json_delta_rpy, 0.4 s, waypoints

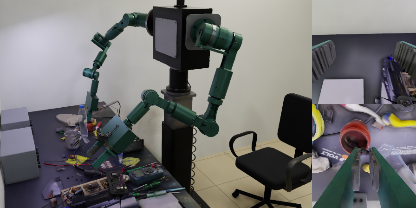R 373 -513 96, 24 -1 -97, 2 100 0, 12. L 566 452 343, 76 -1 -65, -2 -100 -1, 80. Base. Camera 773 1423 900, -39 -85 -34, -91 42 0

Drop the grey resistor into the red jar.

{"right": {"position": {"x": 1.7, "y": -6.3, "z": -0.7}, "rotation": {"roll": 0.1, "pitch": -0.4, "yaw": 0.4}, "grip": 0.00}, "left": {"rotation": {"roll": 0.0, "pitch": 0.0, "yaw": -0.1}}}
